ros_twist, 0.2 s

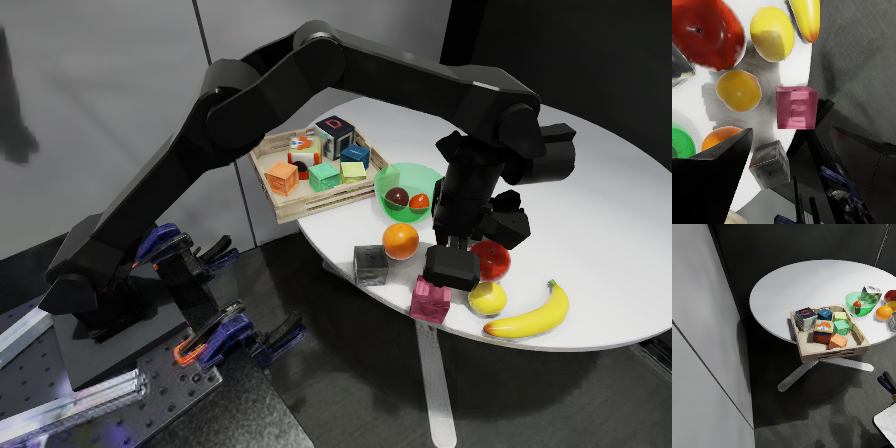R 399 -251 114, 0 0 -100, -84 -54 0, 73. Camera 73 -383 501, 47 53 -70, 75 -66 0

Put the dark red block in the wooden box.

twist: {linear: {x: -0.022, y: -0.018, z: 0.005}, angular: {x: 0.03, y: 0.03, z: 0.00}}
gripper: {position: 0.074}
